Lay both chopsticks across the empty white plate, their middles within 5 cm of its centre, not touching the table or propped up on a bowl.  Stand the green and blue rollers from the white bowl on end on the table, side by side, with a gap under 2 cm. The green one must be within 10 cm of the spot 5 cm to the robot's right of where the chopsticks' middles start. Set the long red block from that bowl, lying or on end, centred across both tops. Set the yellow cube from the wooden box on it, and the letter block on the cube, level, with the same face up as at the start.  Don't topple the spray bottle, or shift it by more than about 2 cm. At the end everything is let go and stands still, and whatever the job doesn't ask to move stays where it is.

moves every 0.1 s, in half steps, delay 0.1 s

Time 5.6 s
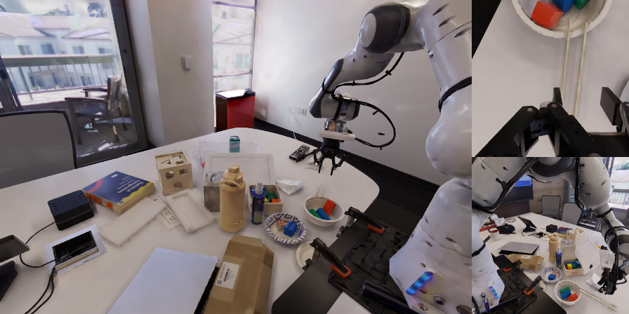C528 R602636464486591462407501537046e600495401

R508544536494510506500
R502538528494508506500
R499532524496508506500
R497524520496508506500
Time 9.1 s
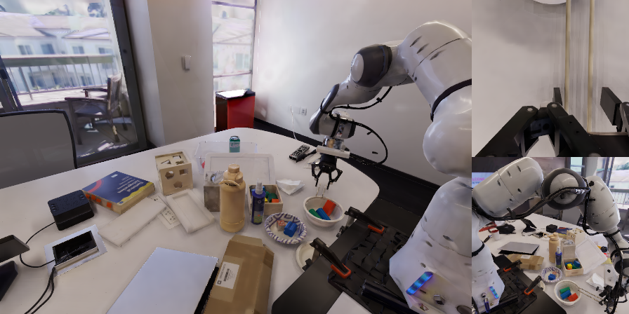C528 R603657467479588458411501545046e604515409

R500512494
R500510494
R502506496
R502506496
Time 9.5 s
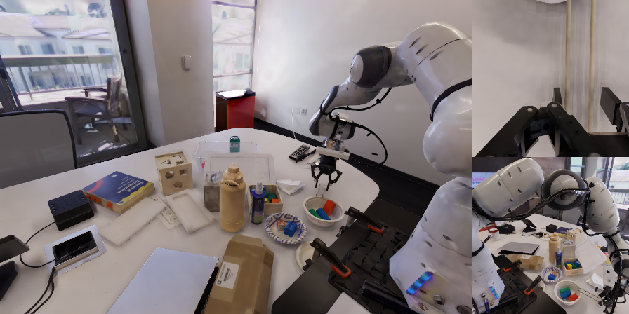C528 R602658467479588458411501545046e604515409

R502504496
R502504496
R502502496
R500498496
R500494496
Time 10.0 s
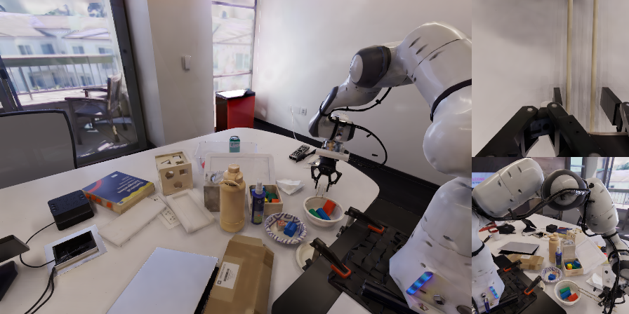C528 R602659467480589459411501545046e603515409

R502492498
R504490498
R504490500
R504494500
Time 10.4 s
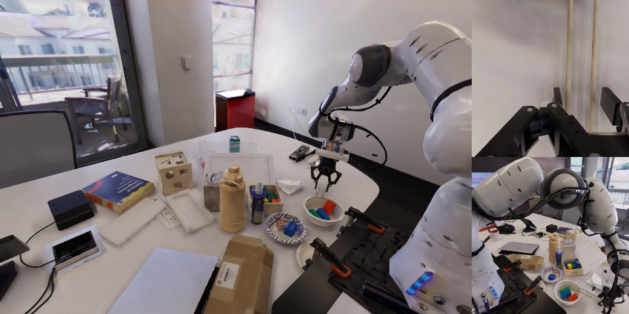C528 R602659466480590460411500545046e603514409

hold
hold
hold
hold
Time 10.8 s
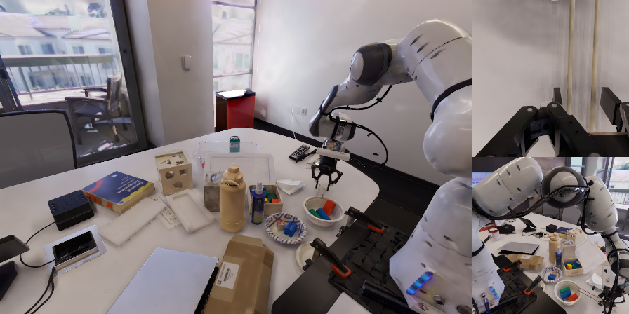C528 R603658466480590460410500545046e603514409

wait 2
R500502500498500500460
R500502500498500500460
R500502500498500500460
R500502500498500500467
